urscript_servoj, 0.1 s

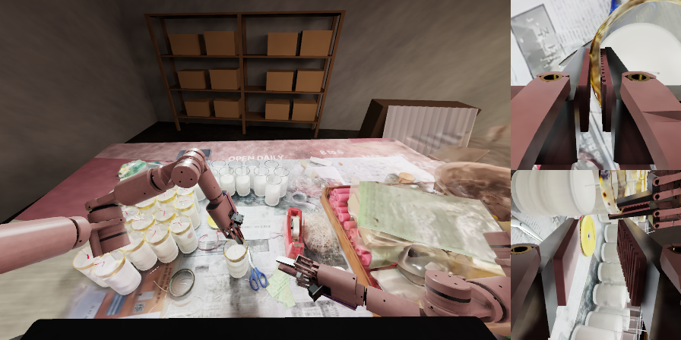R joints -70 54 17 -138 -26 47 -24, 298 -79 177, 50 80 -32, 27 21 94, 23. L joints -140 -93 144 -93 -53 94 25, 394 54 150, -10 -31 -94, -94 34 -1, 5. Torso joints 135. Base. Camera 53 2 703, 80 0 -60, 0 -100 0
servoj([-1.2283, 0.9480, 0.2957, -2.4164, -0.4555, 0.8177, -0.4206]) # right
rq_move(182) # right
servoj([-2.4441, -1.6212, 2.5061, -1.6150, -0.9333, 1.6396, 0.4431]) # left
rq_move(239) # left
set_torso([0.135])
set_base([0.000, 0.000, 0.0000])

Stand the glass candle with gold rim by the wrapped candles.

rq_move(184) # right
servoj([-2.4639, -1.6212, 2.4956, -1.6256, -0.9510, 1.6592, 0.4305]) # left
rq_move(255) # left
set_base([0.000, 0.000, -0.0001])
